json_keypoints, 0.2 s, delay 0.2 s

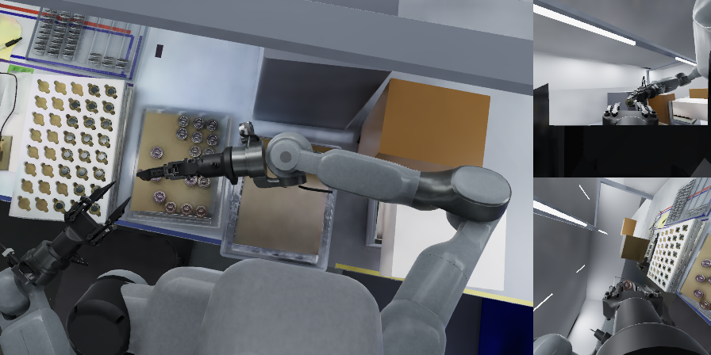R 250 279 349, -28 95 -14, 28 -6 -96, 31. L 201 321 352, 82 -56 12, -56 -83 -7, 46. Camera 114 -4 1320, 18 4 -98, 19 -98 0
{"right": {"points": [283.7, 165.4, 365.8, 243.1, 280.9, 373.4, 257.2, 277.8, 324.2]}, "left": {"points": [102.5, 388.0, 338.2, 182.3, 293.3, 350.1, 219.2, 348.1, 354.6]}}

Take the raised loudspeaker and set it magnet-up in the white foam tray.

{"right": {"points": [279.7, 166.5, 379.5, 246.6, 282.3, 379.0, 250.2, 281.5, 359.3]}, "left": {"points": [113.3, 378.3, 337.3, 191.7, 283.5, 356.0, 228.8, 338.1, 360.4]}}
